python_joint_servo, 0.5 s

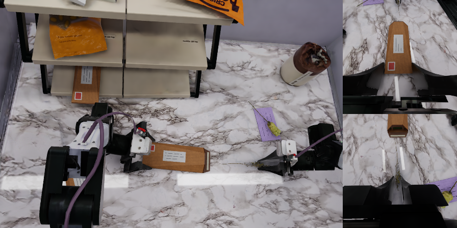R joints -6 107 53 -39 -59 -94, 297 -207 28, 8 86 -51, 100 -8 1, 18. L joints -3 125 69 -44 71 100, 330 143 18, -11 -94 -32, -99 11 0, 80. Camera 144 210 858, 35 -15 -92, -3 -99 15
right.servo_j([-0.113, 1.869, 0.928, -0.676, -1.037, -1.645])
right.gripper.move(0.018)
left.servo_j([-0.052, 2.175, 1.209, -0.760, 1.245, 1.737])
left.gripper.move(0.080)

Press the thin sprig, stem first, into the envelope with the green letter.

right.servo_j([-0.113, 1.874, 0.941, -0.687, -1.044, -1.646])
right.gripper.move(0.017)
left.servo_j([-0.056, 2.156, 1.205, -0.744, 1.212, 1.710])
left.gripper.move(0.067)
